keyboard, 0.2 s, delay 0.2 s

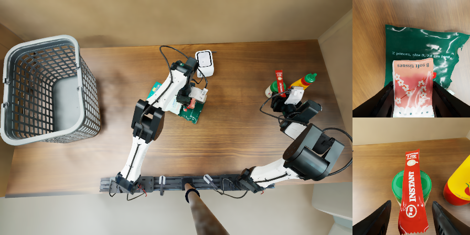R 493 819 364, 4 44 90, 100 2 -6, 60. L 45 857 355, 19 98 -11, -32 -4 -95, 46. Camera 905, -1 96 29, 100 2 0

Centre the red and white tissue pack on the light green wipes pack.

R> a1 r14 s19 L> a24 f2 s2 x3
